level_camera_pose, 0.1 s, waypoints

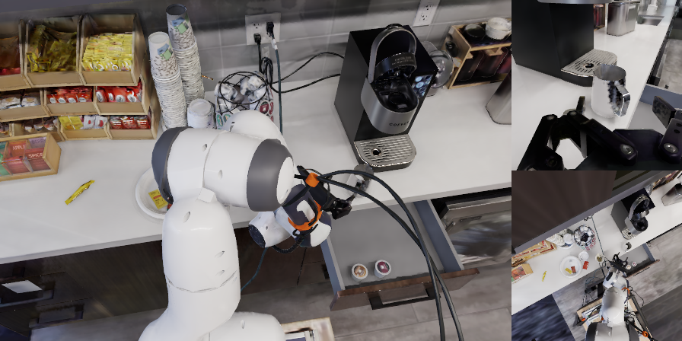R 254 971 629, 75 27 60, 62 0 -78, 84. Camera 1078, -1 81 58, 100 1 0
R563743407575527560562500422084

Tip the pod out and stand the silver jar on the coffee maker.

R566744410575528560562500422084
